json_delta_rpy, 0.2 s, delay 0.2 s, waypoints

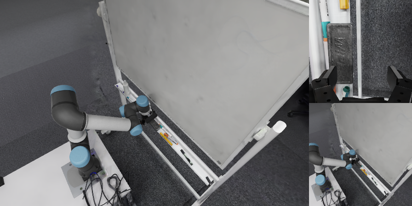R 522 5 113, 13 1 -99, -99 -3 -13, 64. Camera 121 -620 1300, 36 49 -79, 80 -59 0

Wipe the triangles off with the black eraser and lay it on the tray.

{"arm": {"position": {"x": -1.7, "y": -2.5, "z": 6.8}, "rotation": {"roll": -0.1, "pitch": -0.5, "yaw": -0.4}, "grip": 0.75}}
